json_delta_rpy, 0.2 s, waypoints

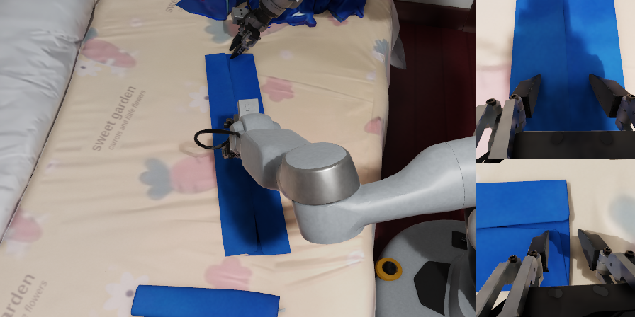R 735 -391 16, 52 26 -81, 44 -90 0, 38. L 566 -26 16, 26 -51 -82, -89 -45 -1, 62. Camera 275 777 1005, 23 -60 -76, -93 -36 0

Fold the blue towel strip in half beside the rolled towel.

{"right": {"position": {"x": -0.7, "y": -1.2, "z": -6.2}, "rotation": {"roll": -0.2, "pitch": 0.1, "yaw": 0.0}, "grip": 0.40}, "left": {"position": {"x": -1.8, "y": 0.8, "z": -7.6}, "rotation": {"roll": 0.3, "pitch": 0.3, "yaw": -0.2}, "grip": 0.64}}
